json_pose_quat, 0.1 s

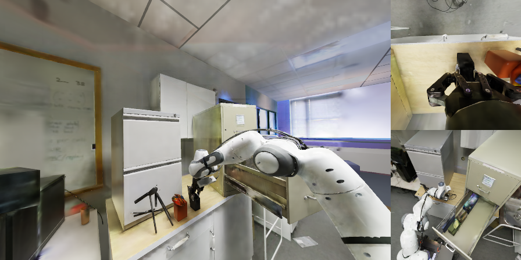R 741 37 71, 22 3 -97, -2 100 3, 37. Camera 49 521 540, 81 -59 2, -59 -81 -3
{"arm": {"position": [0.741, 0.037, 0.071], "rotation": [0.112, -0.007, 0.994, 0.016], "gripper": 0.037}}

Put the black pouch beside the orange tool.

{"arm": {"position": [0.740, 0.037, 0.071], "gripper": 0.063}}
